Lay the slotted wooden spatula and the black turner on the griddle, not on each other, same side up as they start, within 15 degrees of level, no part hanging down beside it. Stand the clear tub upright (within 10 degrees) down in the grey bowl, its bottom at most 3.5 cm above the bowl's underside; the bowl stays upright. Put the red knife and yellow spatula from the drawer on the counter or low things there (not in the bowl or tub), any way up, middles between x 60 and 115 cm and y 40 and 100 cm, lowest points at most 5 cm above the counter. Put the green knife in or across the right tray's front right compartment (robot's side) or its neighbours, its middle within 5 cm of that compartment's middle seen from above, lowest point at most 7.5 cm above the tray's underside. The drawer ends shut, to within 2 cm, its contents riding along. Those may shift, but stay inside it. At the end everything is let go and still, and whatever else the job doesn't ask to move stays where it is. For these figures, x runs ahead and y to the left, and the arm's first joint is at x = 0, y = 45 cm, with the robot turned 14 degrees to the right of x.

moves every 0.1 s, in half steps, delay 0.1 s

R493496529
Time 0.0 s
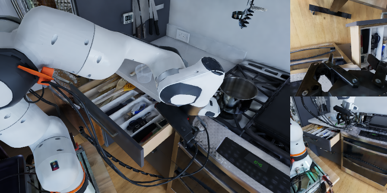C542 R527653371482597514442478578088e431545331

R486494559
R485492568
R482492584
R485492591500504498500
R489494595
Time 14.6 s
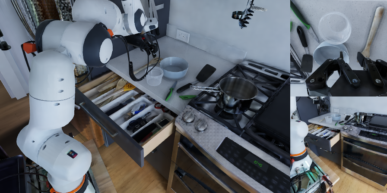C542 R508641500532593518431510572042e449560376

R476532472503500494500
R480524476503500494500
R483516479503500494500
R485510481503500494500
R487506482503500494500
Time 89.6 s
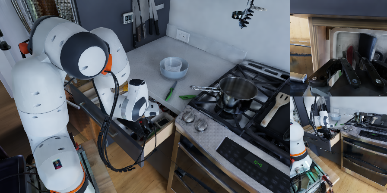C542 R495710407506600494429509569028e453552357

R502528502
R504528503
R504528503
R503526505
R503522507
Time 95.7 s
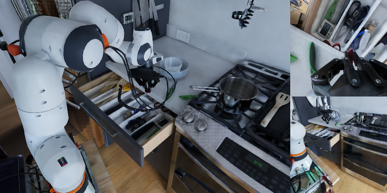C542 R503671457509600500405508529017e449553362

R512496587495494503490
R510496577496496501490
R507494566
R505490554
R502494539498496502490
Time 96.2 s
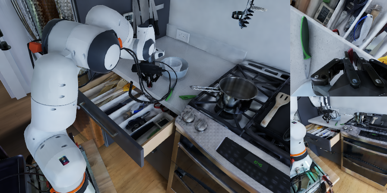C542 R505673471508600499404508526017e456559371

R502496527
R499498516
R498498512
R496496510
R496496512
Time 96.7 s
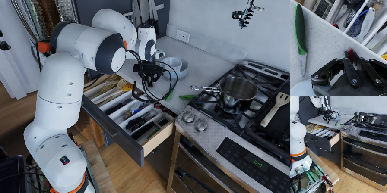C542 R506676476508600499404508525017e459563375

R496498510
R495498507
R495498503
R495498503498500502523
R494498501498500502523
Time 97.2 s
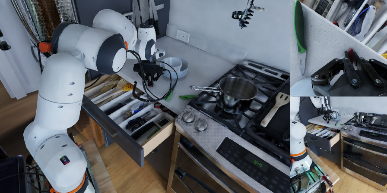C542 R506676477508600499404508525017e459563375

R494498501498498502523
R492498501498498502515
R490498500498498502507
R490496500
R490496500
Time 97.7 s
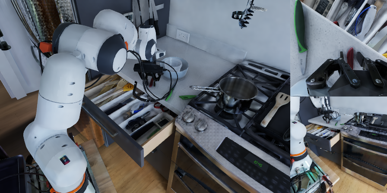C542 R507677477508600499404508525040e460564376

R494496499
R496496499
R500496498
R500496498
R500496498
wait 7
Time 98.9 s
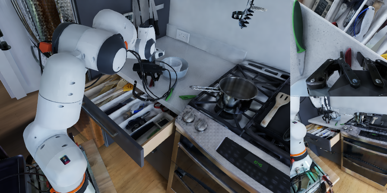C542 R506677477508600498403508525040e459564376

hold
hold
hold
hold
hold
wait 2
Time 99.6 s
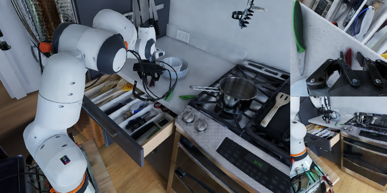C542 R506676477508600498403508525040e459563376

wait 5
R498480498
R498458498
R512432490502502502500
R526414480504502503500
R544418469506502503500
R553430458508504503500
